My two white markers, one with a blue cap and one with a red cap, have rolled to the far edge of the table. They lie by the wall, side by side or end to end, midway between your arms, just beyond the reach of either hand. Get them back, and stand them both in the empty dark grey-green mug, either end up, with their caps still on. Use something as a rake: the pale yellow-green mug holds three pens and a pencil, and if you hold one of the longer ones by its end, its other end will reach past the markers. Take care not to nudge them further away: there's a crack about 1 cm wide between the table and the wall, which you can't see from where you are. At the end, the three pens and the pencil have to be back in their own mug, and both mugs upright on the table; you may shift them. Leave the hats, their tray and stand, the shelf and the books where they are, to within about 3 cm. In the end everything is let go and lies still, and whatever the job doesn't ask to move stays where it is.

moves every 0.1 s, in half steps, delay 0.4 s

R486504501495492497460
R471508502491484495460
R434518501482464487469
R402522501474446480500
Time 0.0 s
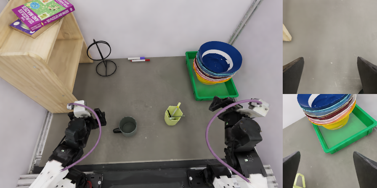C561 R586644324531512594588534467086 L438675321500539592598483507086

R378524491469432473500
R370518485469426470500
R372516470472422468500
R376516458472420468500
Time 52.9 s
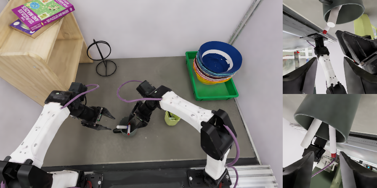C561 R482680308445581480577539449041 L464663303554584496529486595042

R505480491
R513458482
R519436472
R524410463
R527390458
R524382463
R517382471
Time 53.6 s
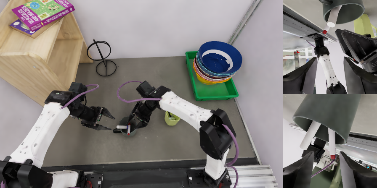C561 R483680307445581480577539449041 L464663303554584496529486595042

R511400477
R510420478
R509444477
R508456479
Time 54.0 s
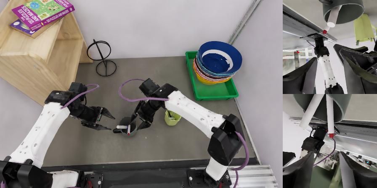C561 R486669304445581480577540449041 L464663303554584496529486595042

R506464482
R503466483
R501466487
R500466488
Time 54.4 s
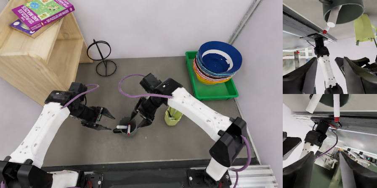C561 R486662303445581480577540449041 L464663303554584496529486595042

R500468488
R501476491
R501486494
hold
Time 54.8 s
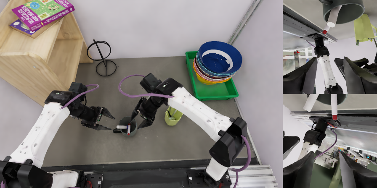C561 R487661302446581479577538449041 L464663303554584496529486595042

R499508502
R498508503
R498508503
R498508503
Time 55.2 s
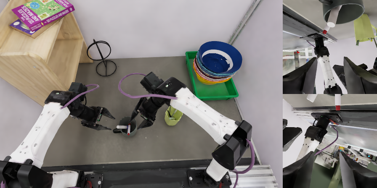C561 R487656301444581480576540449041 L464663303554584496529486595042

R498508503
R498508503
R498508503
R498508503
R500508504
R498508503
R498506503
R499506502
R499504502
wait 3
